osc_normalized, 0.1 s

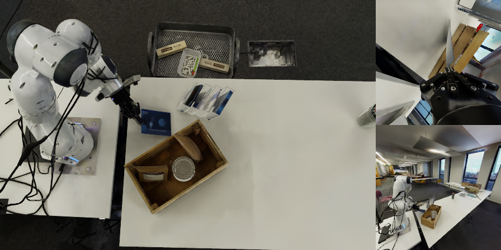R 269 94 92, 58 -67 -47, 63 0 78, 1. Camera 485 -289 1517, -1 26 -97, 100 4 0

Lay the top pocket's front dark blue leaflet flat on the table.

[0.001, 0.001, 0.003, 0.000, 0.000, 0.000, 1.00]
